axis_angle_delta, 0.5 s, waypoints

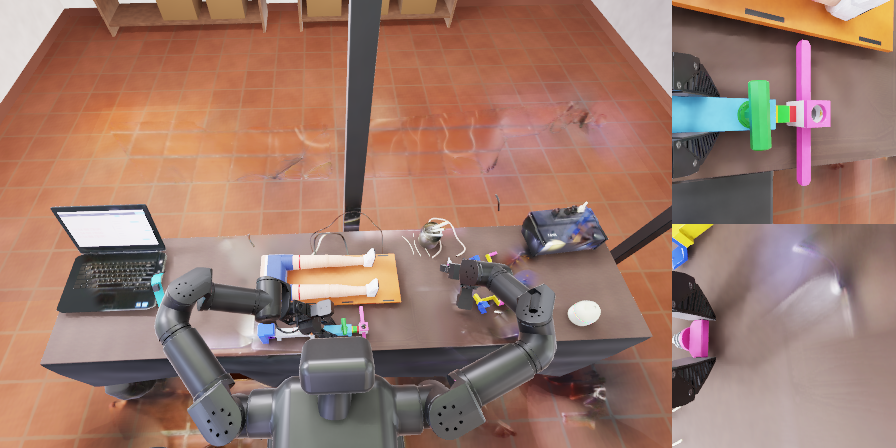R 523 -483 18, 50 -9 -86, 17 99 0, 36. L 295 -3 23, 0 -50 -86, -100 -1 1, 30. Camera -82 -1 1339, 53 -2 -84, -4 -100 0

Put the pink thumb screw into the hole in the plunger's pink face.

right position: 0.0 0.0 1.2; rotation: -0.92 -0.31 -0.25 0.1; gripper: 2.4
left position: 0.0 0.0 0.0; rotation: -0.19 -0.57 0.80 0.1; gripper: 1.9
